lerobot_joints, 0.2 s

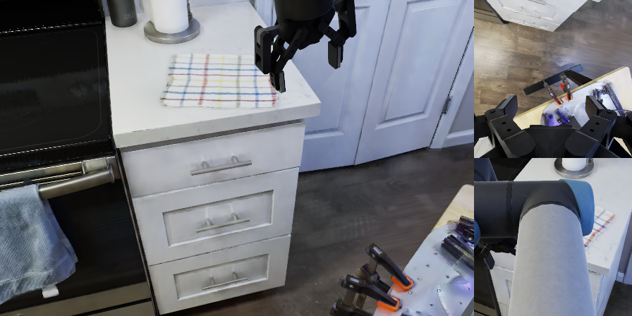R joints -200 -101 112 -101 -101 13, 406 -50 259, -8 -17 -98, -53 -83 18, 85. Camera 199 470 584, 40 -63 -66, -85 -53 0
{"j1.pos": -199.5, "j2.pos": -100.8, "j3.pos": 112.4, "j4.pos": -100.6, "j5.pos": -100.6, "j6.pos": 12.9, "grip.pos": 100}

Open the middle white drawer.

{"j1.pos": -195.7, "j2.pos": -87.9, "j3.pos": 109.2, "j4.pos": -109.8, "j5.pos": -108.3, "j6.pos": 9.4, "grip.pos": 100}
